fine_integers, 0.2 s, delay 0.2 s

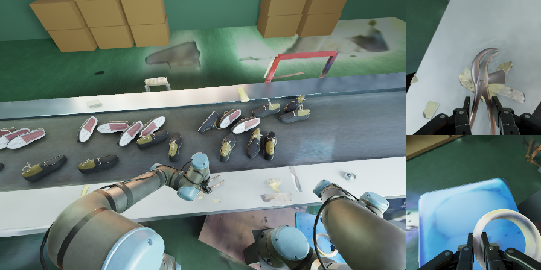R -27 -584 18, -42 24 -88, 50 87 0, 14. L 304 0 37, 0 0 -100, 87 49 0, 35. Camera -69 3 978, 63 -2 -78, -8 -100 -3
-2714,-58401,1787,-6798,-25602,-1789,1424,30366,26,3674,15801,27140,12,3486

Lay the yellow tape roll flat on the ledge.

-2720,-58396,2979,-6794,-25594,-1800,3,30432,15,2905,15768,27154,7,35
